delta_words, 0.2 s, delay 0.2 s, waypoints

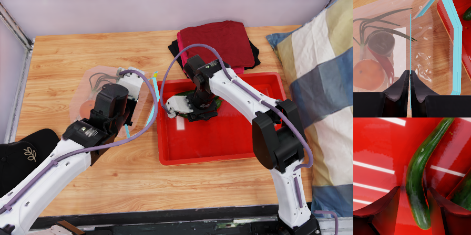R 93 845 389, -18 98 -8, -34 2 94, 38. L -148 700 350, 12 59 80, 93 21 -29, 1. Camera 866, 0 92 40, 100 0 0

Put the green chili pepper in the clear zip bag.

R right 0 tipaway 0 close 12 L right 1 down 1 tipaway 0 close 1
